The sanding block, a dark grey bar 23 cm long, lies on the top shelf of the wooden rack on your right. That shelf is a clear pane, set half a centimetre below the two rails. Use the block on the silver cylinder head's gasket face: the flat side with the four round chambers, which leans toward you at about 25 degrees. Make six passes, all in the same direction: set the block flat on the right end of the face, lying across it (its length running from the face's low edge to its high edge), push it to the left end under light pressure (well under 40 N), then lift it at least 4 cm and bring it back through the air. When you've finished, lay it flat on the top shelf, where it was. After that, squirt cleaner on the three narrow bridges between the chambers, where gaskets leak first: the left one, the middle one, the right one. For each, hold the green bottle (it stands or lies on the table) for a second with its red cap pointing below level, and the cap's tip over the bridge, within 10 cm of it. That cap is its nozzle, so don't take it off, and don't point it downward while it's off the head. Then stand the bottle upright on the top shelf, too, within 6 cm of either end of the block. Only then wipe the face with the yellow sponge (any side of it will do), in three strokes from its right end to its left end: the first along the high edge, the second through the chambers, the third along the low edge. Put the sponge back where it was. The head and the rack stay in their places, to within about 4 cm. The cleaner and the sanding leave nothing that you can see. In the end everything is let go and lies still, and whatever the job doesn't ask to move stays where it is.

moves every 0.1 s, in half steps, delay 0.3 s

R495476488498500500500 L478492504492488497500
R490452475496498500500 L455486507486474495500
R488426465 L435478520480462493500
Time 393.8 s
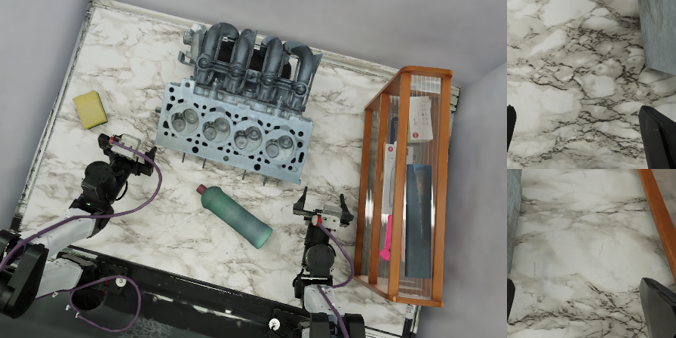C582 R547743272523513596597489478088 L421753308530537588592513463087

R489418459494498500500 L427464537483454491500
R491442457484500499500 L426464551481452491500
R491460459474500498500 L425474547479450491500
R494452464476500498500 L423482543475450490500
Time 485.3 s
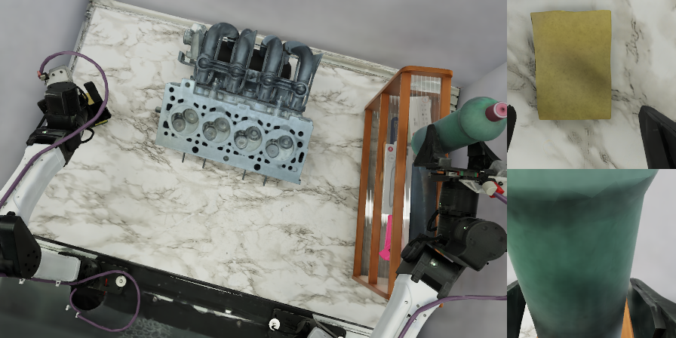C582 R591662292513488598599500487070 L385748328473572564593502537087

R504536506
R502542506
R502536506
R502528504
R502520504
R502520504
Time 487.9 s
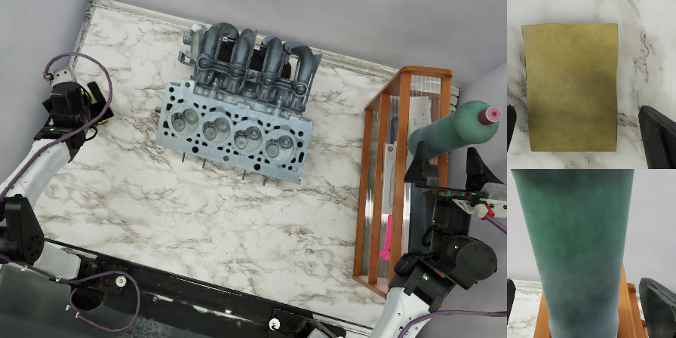C582 R590665284513486598599500487087 L383757332473572564593502538087

R498502472 L496516500
R500498472 L496516498
R498496474 L498514496
R500498476 L500508496
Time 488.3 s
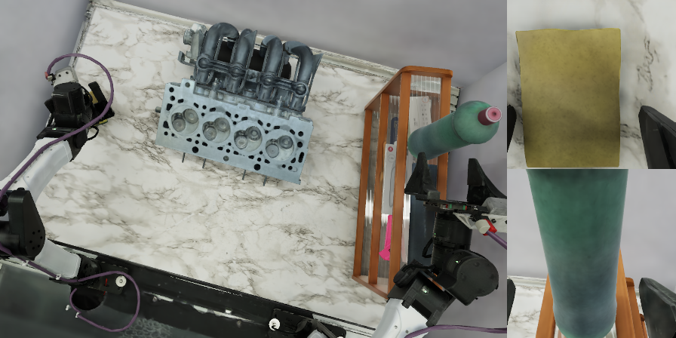C582 R589664279513486598599501487087 L383760333473571565593501537087

R500500476
R501500478
R501502484
R501504490
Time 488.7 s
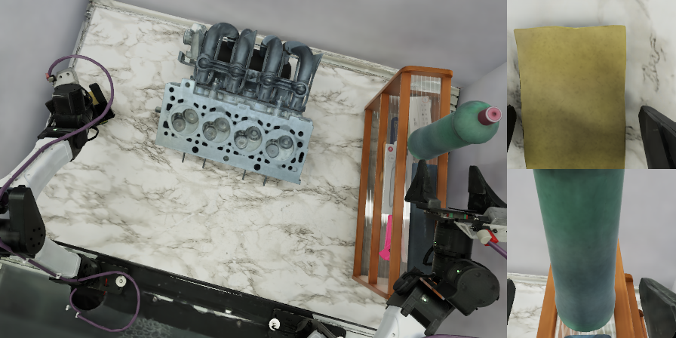C582 R588663276513486598599500487087 L382762332473572564593502537087

R502504494
R502506494
R502504494
R502504494
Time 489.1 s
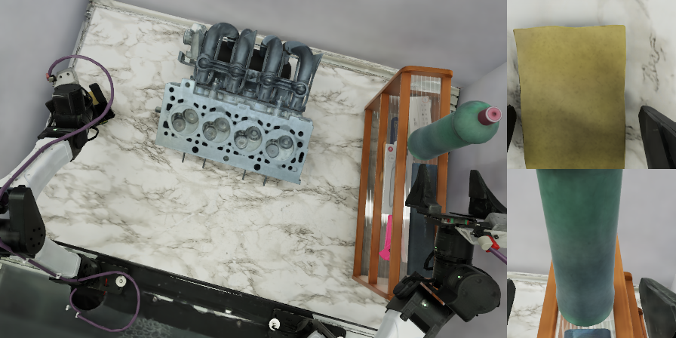C582 R588663274512486598599500488087 L382762332474572564593501537087

R502500496
hold
hold
hold
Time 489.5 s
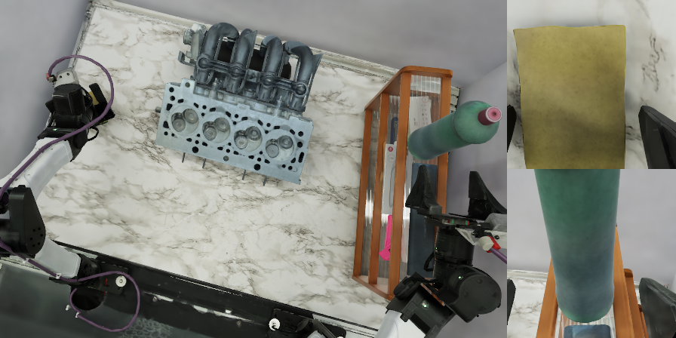C582 R588664274513487598599501488087 L382762332474572564593501537087

hold
hold
L500500500500498500465
L500500500500498500465
L500500500500498500474
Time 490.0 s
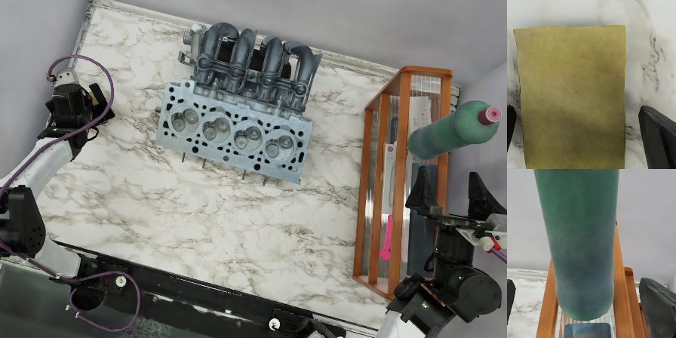C582 R589664274513487598599502488087 L382762332474572564593501537087

L500500500500500500495
hold
hold
L500500500500500500506
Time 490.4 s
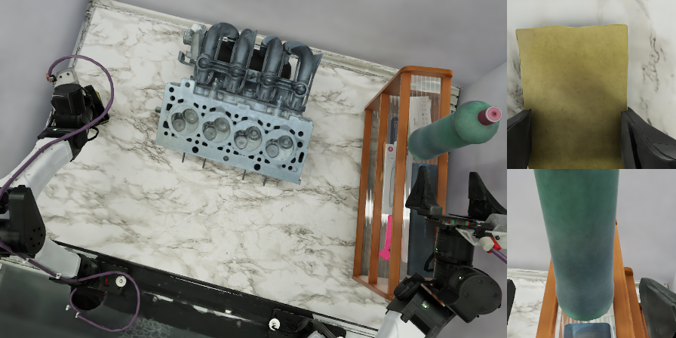C582 R589664274513487598599502488087 L382762332474572564593502537057

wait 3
L503472490
L507446482
L518422475502506502500
L528400472506512502500
L542392473512518503500
L554402472510524505500
L562420466508526505500
L565434462504528506500
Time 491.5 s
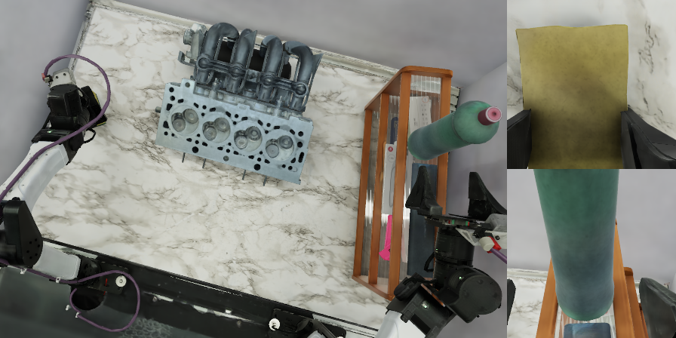C582 R589664274513487598599502488087 L384754329474572565594502535057

L569442461502528506500
L571440463504526506500
L573440465506526504500
L572438467506526504500
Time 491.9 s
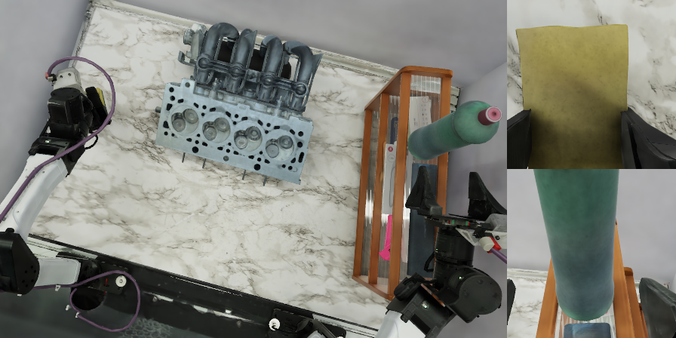C582 R589664274513487598599502488087 L392743327480568571597501526057

L570438469508524507500
L570438471508524507500
L572434475510522507500
L572428479512522505500
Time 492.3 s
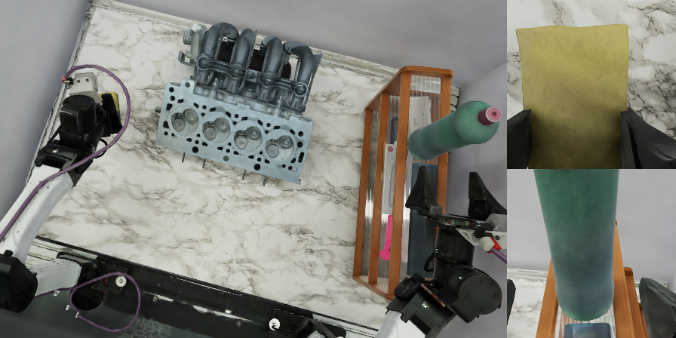C582 R589664274513487598599502488087 L405735322490566574599503511057

L573422483516520505500
L573420483516520505500
L575422483516520505500
L575424483516520503500
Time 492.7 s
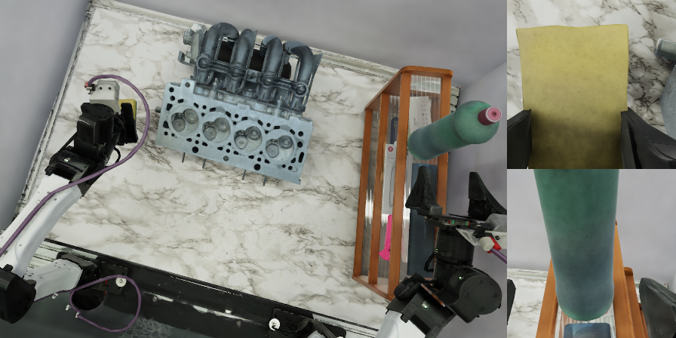C582 R589664274513487598599502488087 L417731317498566575600505498057

L575426485516520503500
L575430483516520503500
L577432485516520503500
L579438485516520505500
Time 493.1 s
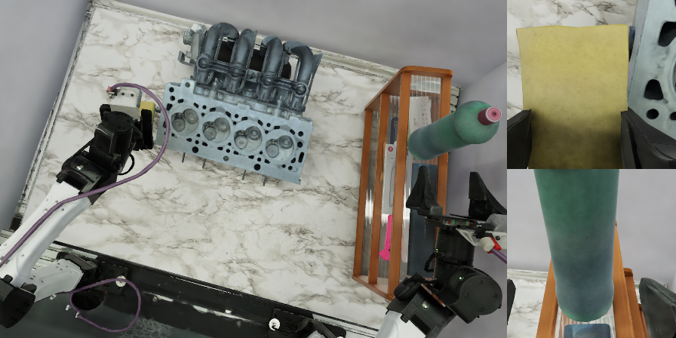C582 R589663274513487598599502488087 L430725313507563577599507486057

L579444487514520505500
L581452487512520507500
L581462489512520507500
L583464488512520507500
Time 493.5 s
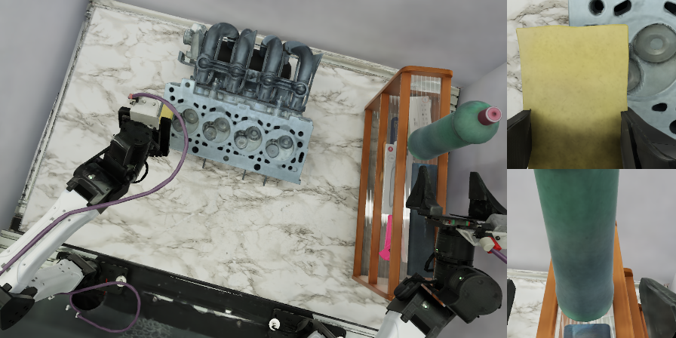C582 R589663274513487598599502488087 L443718310516559579596509474057

L583464488512522507500
L587460490512522505500
L587460490512522505500
L587464490512520505500
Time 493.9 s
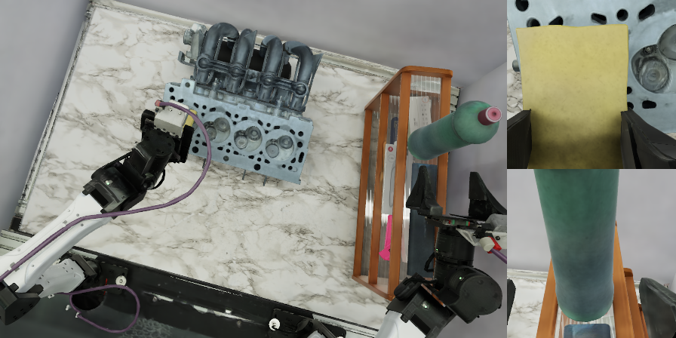C582 R589663274513487598599502488087 L456715307524557579592513463057

L587468488512520505500
L589470488512522505500
L589472488512522505500
L591470490512522505500
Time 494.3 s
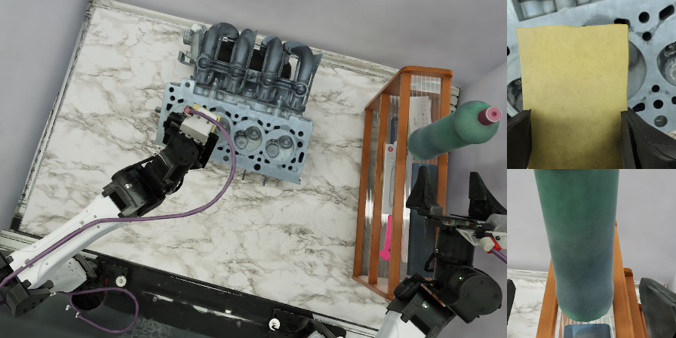C582 R589663274513487598599502488087 L470712304532554577587516453057

L593470488512522503500
L593472488512524503500
L593478486512524503500
L595480486512526503500
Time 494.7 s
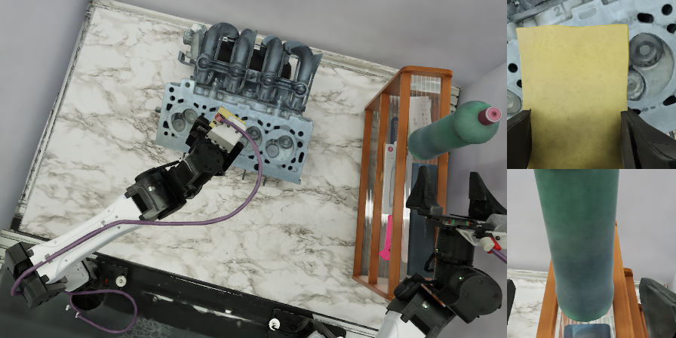C582 R589663274513487598599502488087 L483711302540553575580520444057

L597482487510526503500
L601482485510528503500
L601484485510528501500
L599488483510528503500
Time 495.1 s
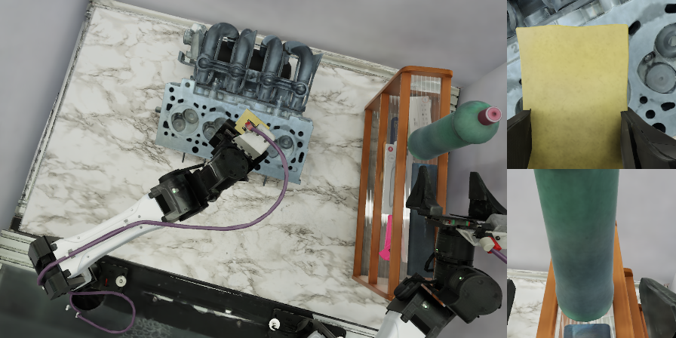C582 R589663274513487598599502488087 L497710301546551573573524437057

L599496483508528503500
L599500485508530503500
L597508489508530503500
L591516490508530505500
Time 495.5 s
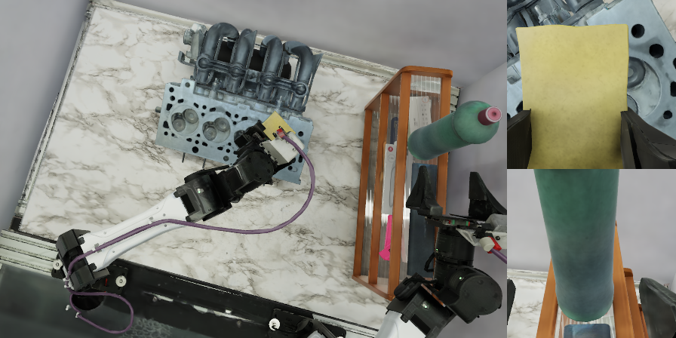C582 R589663274513487598599502488087 L509711299553549569566527430057

L574528499508526503500
L556534502506524502500
L536522502504518500500
L530512508504512494500
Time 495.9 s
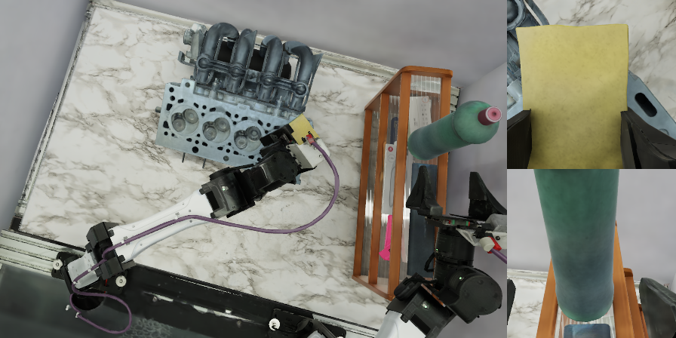C582 R589663274513487598599502488087 L525715299560548564556531423057

L527504510507510490500
L525502514507508490500
L521504511505506492500
L517510513502504494500
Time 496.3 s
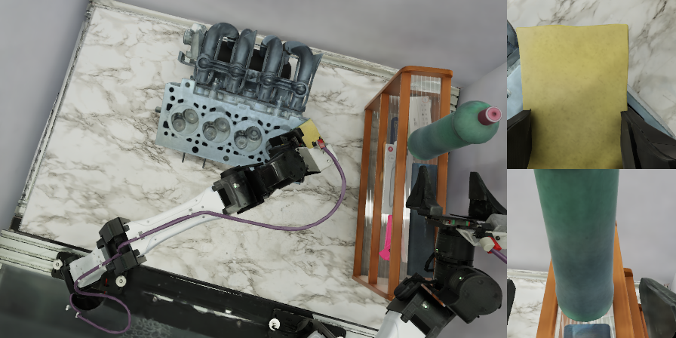C582 R589663274513487598599502488087 L528722299562551559549533420057

L513512515502504494500
L513512517502504494500
L513514517502504494500
L513514517502502494500
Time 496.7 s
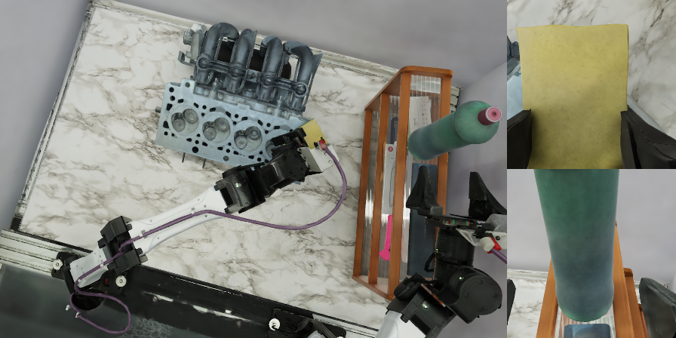C582 R589663274513487598599502488087 L530723299564550559548534419057

L513516513502502494500
L511516511
L509516511
L507514511
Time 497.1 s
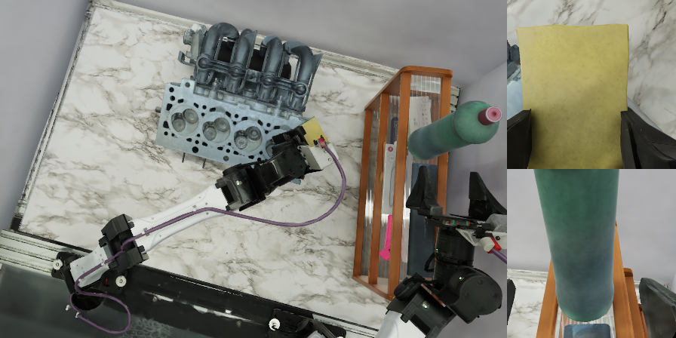C582 R589663274513487598599502488087 L531725301565548559549533419057

L505514508
L505514508
L505514508
L505514508
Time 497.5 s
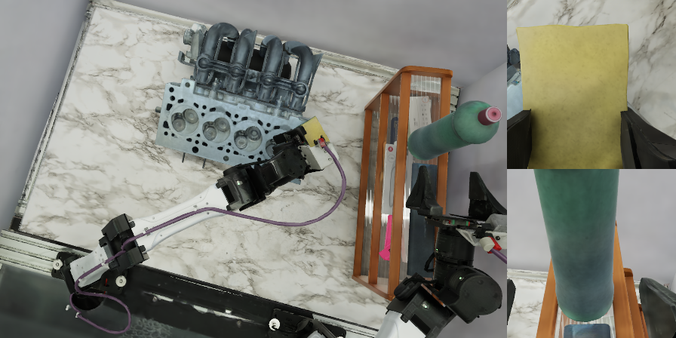C582 R589663274513487598599502488087 L531725301565547559549533420057

L502514506
L500514506
L498514504
L498512504
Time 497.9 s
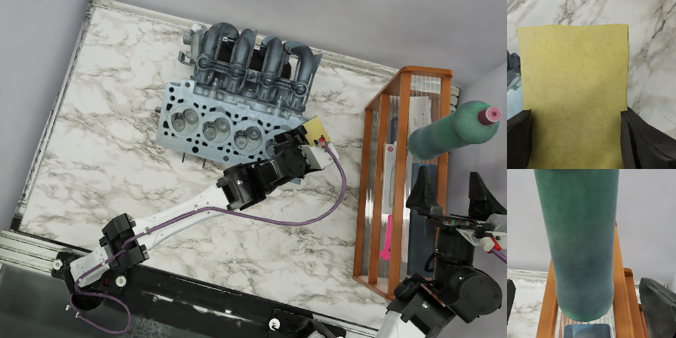C582 R589663274513487598599502488087 L532725302566546559549533419057

L498512502
L498512502
L496510502
L486510505
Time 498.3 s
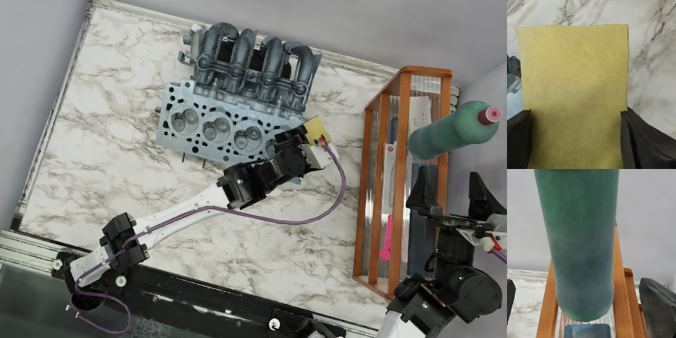C582 R589663274513487598599502488087 L532725302567546559549533419057

L475510510
L453510515
L432510521498500506500
L406510530497498510500
L381512538495494514500
L369512545495490516500
